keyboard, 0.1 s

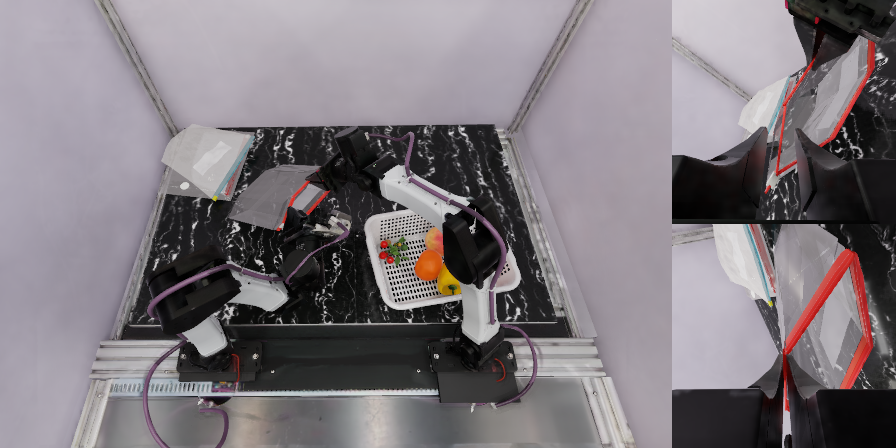R -71 761 590, -58 62 53, 49 79 -37, 2. L -102 749 476, -10 -9 99, 72 68 13, 27. Camera 948, -1 86 51, 100 1 0

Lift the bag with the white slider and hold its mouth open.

R> f1 x2 L> x1
